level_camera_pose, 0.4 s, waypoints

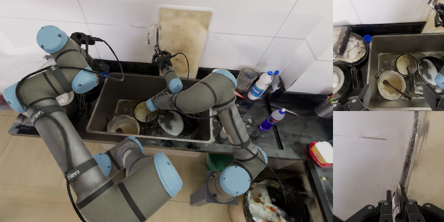R -40 740 916, -37 -8 93, 91 -22 34, 17. L -306 581 571, 4 87 49, 100 1 -10, 88. Camera 1008, 2 85 53, 100 -2 0
R490685479463492593591478534017 L424645393504587549600501490088

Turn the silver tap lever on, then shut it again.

R489684479463492593591474534018
